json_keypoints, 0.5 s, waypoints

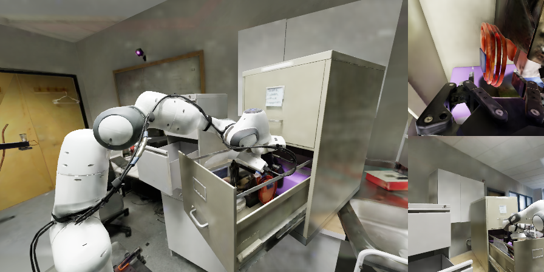R 597 -394 272, 34 -15 -93, 48 88 3, 65. Camera -86 -492 638, 81 53 -24, 54 -84 -5
{"arm": {"points": [556.2, -375.4, 383.0, 576.2, -431.0, 270.2, 617.3, -356.3, 272.9]}}

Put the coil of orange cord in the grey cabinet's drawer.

{"arm": {"points": [563.4, -379.4, 364.5, 583.4, -435.5, 252.0, 624.4, -361.2, 254.2]}}
